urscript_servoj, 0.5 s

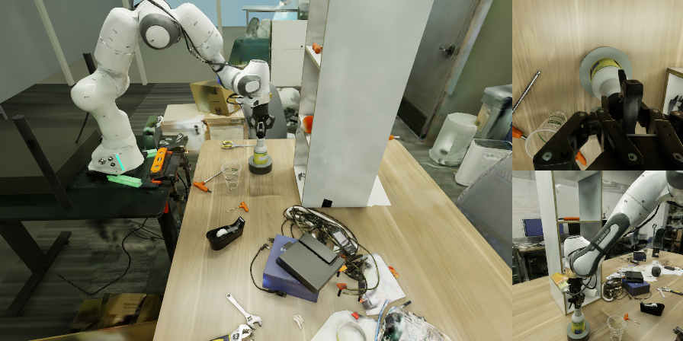R joints -8 35 28 -112 -28 143 127, 587 204 208, 2 -1 -100, 100 0 2, 32. Camera 579 -1000 872, -1 80 -59, 100 1 0
servoj([-0.1311, 0.6079, 0.4802, -1.9493, -0.4825, 2.4886, 2.2168])
rq_move(154)

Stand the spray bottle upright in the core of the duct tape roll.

servoj([-0.1294, 0.6205, 0.4805, -1.9365, -0.4643, 2.4801, 2.1957])
rq_move(255)
